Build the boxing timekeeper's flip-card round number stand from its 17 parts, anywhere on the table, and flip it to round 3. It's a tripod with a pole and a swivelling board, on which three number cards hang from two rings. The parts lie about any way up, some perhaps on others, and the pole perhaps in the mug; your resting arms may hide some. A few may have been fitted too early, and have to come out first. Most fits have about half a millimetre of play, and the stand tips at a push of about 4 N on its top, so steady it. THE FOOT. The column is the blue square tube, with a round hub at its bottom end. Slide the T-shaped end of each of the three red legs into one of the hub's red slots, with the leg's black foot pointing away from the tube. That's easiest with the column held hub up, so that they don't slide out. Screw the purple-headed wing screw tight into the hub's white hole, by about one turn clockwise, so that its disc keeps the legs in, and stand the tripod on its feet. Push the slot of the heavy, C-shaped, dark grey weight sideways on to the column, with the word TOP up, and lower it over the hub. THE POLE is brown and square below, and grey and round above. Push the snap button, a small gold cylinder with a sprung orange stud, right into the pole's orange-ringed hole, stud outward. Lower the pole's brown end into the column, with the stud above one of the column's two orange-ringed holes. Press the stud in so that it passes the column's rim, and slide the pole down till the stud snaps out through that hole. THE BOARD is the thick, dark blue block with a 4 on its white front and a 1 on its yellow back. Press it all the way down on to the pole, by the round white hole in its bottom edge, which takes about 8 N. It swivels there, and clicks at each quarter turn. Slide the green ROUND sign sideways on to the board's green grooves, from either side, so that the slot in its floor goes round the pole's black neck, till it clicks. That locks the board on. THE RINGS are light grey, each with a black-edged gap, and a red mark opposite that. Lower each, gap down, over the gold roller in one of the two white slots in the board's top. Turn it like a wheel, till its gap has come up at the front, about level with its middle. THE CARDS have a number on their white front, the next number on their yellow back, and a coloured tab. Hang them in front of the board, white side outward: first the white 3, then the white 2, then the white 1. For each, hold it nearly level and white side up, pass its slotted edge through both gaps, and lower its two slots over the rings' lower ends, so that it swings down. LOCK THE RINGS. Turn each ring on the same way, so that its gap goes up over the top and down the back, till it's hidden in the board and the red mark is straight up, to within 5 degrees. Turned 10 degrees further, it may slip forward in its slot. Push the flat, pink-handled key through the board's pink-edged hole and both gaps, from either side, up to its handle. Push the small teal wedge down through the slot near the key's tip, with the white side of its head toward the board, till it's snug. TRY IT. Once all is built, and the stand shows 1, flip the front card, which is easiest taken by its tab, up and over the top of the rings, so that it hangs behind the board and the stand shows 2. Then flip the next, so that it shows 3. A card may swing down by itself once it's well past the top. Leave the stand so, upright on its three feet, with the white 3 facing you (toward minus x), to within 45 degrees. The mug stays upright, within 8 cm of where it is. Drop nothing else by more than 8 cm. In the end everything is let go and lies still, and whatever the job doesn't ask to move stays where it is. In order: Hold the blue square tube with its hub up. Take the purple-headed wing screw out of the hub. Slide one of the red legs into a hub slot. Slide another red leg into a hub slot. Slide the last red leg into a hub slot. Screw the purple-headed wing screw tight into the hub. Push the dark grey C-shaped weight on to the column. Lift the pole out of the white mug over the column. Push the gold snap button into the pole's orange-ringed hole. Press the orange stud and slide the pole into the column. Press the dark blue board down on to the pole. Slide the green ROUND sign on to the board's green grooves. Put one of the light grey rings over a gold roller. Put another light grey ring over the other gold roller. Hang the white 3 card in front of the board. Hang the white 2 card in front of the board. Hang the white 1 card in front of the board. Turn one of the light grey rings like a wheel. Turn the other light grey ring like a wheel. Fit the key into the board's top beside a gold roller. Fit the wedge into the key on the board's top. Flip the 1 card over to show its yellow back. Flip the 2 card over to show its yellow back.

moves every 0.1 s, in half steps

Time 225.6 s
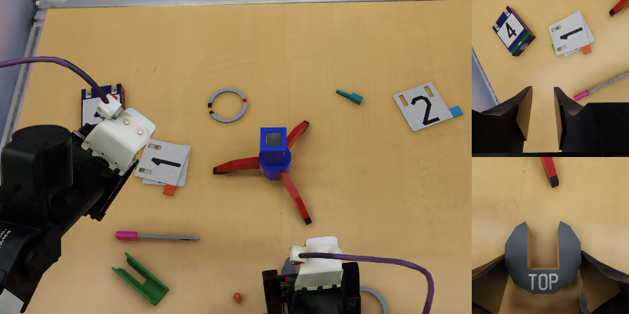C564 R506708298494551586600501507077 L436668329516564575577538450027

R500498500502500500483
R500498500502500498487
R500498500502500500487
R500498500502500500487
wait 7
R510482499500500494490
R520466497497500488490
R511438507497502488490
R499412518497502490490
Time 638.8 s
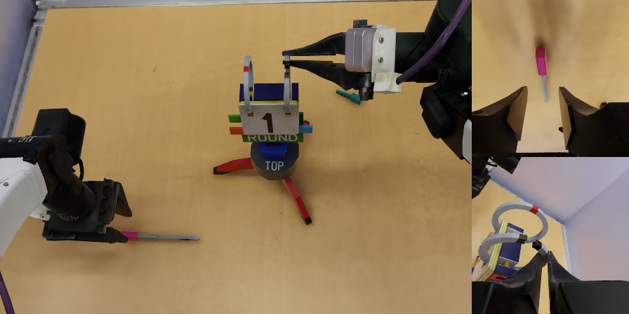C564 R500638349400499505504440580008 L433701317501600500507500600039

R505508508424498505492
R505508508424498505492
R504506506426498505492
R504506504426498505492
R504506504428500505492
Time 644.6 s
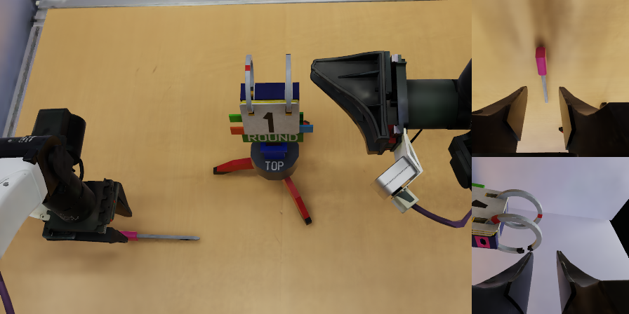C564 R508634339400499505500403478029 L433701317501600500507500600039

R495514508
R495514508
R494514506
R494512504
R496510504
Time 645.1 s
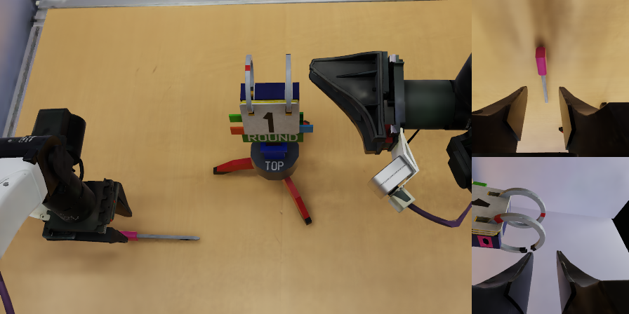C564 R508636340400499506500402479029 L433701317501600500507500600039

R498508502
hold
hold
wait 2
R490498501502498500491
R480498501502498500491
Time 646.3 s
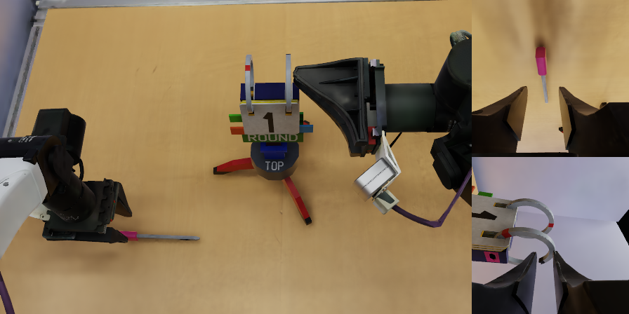C564 R503638340400500504499402480021 L433701317501600500507500600039

R480484503
R484484503
R490482503
R496482504
R498484504
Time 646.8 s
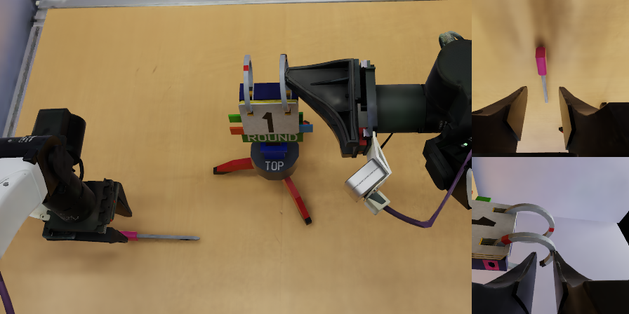C564 R501638340400500504499402480021 L433701317501600500507500600039

R498484504
R498484504
R498486502
R500492500
hold
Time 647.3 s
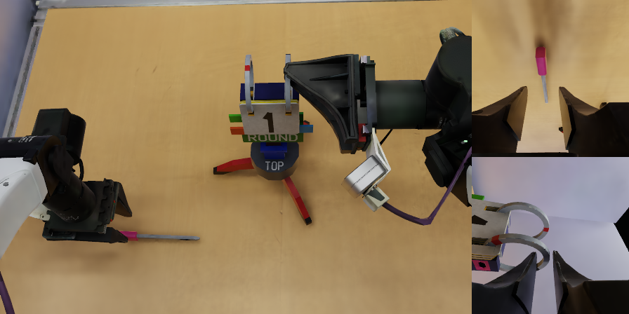C564 R500636340400499504500402479021 L433701317501600500507500600039

hold
R500498500500498500479
R502500500500498500479
R500500500500498500487
R502502500500498500492
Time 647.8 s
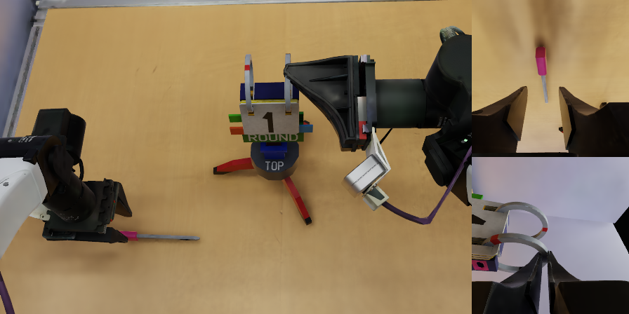C564 R500636340400499504500402478008 L433701317501600500507500600039

R502502498500498500492
R502502498500498500492
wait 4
R498502504472500500492
R497504508444502500492
R501502514424502501492
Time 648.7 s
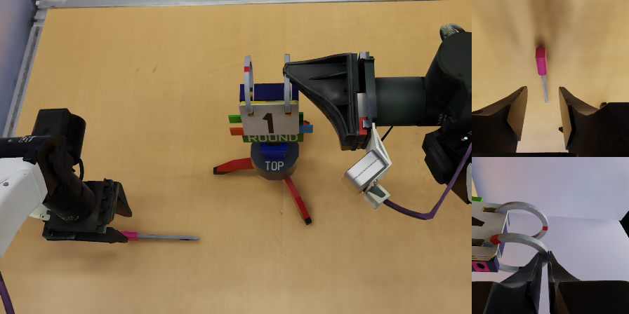C564 R500636341400499504500401488008 L433701317501600500507500600039

R505502518414502502492
R505502518412502502492
R503504518412500502492
R505506518414500502492
R505506516414500504492
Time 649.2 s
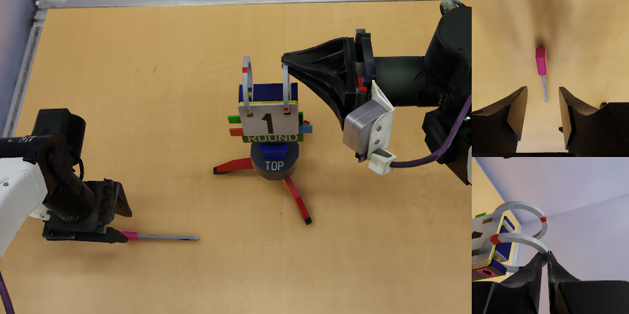C564 R500635345400500505502406534008 L433701317501600500507500600039

R505506514414500504492
R505506512414500504492
R505508512414500504492
R505508512416500504492
R505508510416500504492
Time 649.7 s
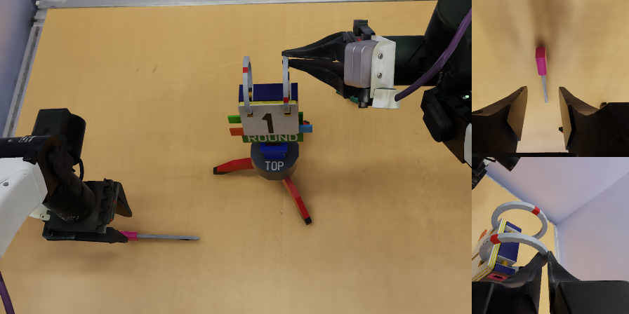C564 R500637348400500505504432573008 L433701317501600500507500600039

R505508510416500504492
R505508508418500504492
R504508506422500503492
R504508506430498503492
R504506504438500504492
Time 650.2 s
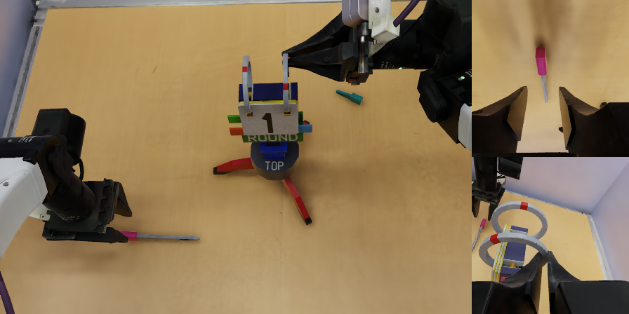C564 R500640351400500505504469595008 L433701317501600500507500600039

R504504502442500504492
R504504500446500504493
R504502502448500504492
R504502502450500503492
R504502502452500503492
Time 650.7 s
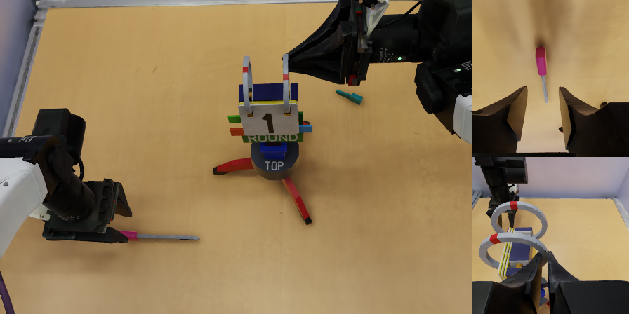C564 R500642352400501505505501600008 L433701317501600500507500600039

R504504500452500503492
R504506500452500503492
R504508500454500505492
R504510502462500505492
R502510502470498502492
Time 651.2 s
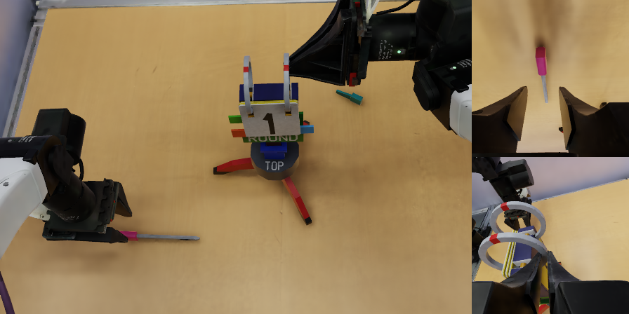C564 R501645352400500506505528596008 L433701317501600500507500600039

R502506500480498501492
R502504498488498501492
R502504498494498500492
hold
hold
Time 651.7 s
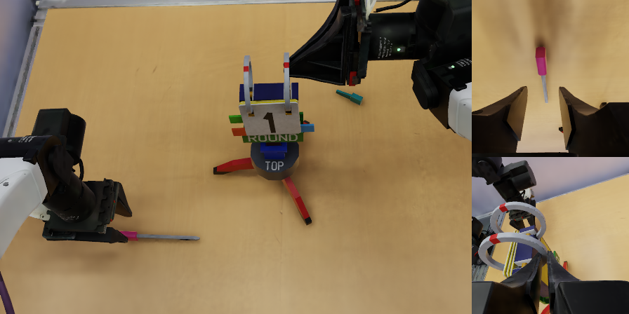C564 R501645352400500505505534594008 L433701317501600500507500600039

hold
R502502500498500500518
R502502500498500500518
R500502500500500500516
hold
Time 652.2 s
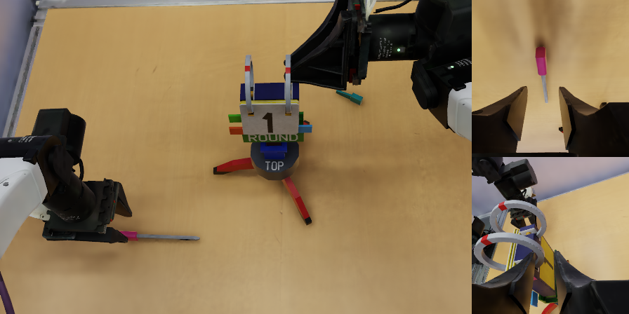C564 R501646352400500504504535594025 L433701317501600500507500600039

hold
R502496500
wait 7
R500498498500500500475
R500498498500500500475
R500496498500500500484
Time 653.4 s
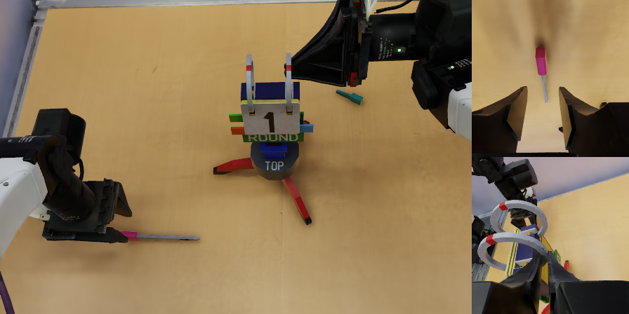C564 R501646352400500504503535594009 L433701317501600500507500600039

R500498500500500500492
R500498500500500500492
R500498500500500500492
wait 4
R500502498490500499492
R500502496482500499492
R500504496480500499492
R500504498480500499492
